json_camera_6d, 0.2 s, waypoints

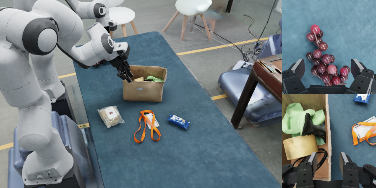R -61 -90 1283, 49 65 58, -11 70 -70, 35. L -234 -289 1600, 3 92 39, -13 39 -91, 70. Camera 1020, 0 -71 -70
{"right": {"position": [-0.061, -0.090, 1.283], "rotation": [0.865, -0.277, -0.419, -0.114, 0.704, -0.701], "gripper": 0.035}, "left": {"position": [-0.234, -0.289, 1.600], "rotation": [0.991, 0.025, -0.134, -0.134, 0.391, -0.911], "gripper": 0.070}}

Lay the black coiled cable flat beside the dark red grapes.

{"right": {"position": [-0.059, -0.090, 1.255], "rotation": [0.915, -0.203, -0.349, -0.114, 0.700, -0.706], "gripper": 0.075}, "left": {"position": [-0.221, -0.292, 1.566], "rotation": [0.984, 0.079, -0.158, -0.176, 0.400, -0.899], "gripper": 0.070}}
